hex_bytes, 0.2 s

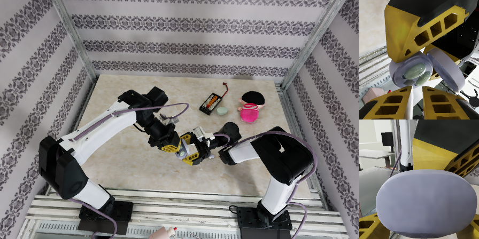R 12 641 303, -93 -3 -36, -36 -1 93, 58. L -10 610 299, 62 70 -34, 74 -67 -2, 7. Camera 837, 0 82 57, 100 -1 0

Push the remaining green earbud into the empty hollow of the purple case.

80080080080080080073C7BC8077B57F8800800F07
